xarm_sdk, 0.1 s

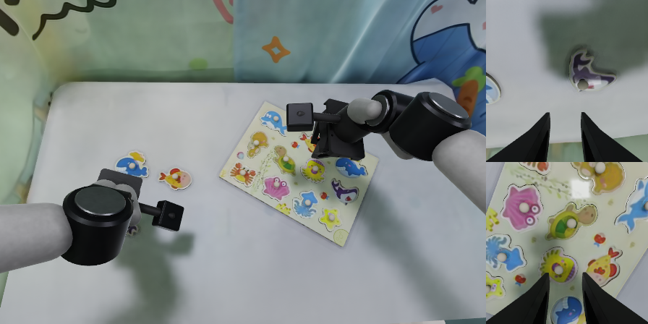R 482 -235 97, 3 26 -97, 100 -9 1, 28. L 375 150 65, 5 32 -95, -98 20 1, 27. Camera 251 -48 607, 37 -7 -93, -5 -100 6
right.set_servo_cartesian([481.8, -235.1, 96.6, 179.7, -15.2, 84.7])
right.set_gripper_position(265)
left.set_servo_cartesian([375.5, 149.5, 64.8, 179.1, 18.9, -101.9])
left.set_gripper_position(255)

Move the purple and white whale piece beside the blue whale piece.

right.set_servo_cartesian([481.9, -234.8, 96.7, 179.6, -15.2, 84.8])
right.set_gripper_position(268)
left.set_servo_cartesian([355.5, 162.1, 71.1, 179.7, 18.6, -100.3])
left.set_gripper_position(260)
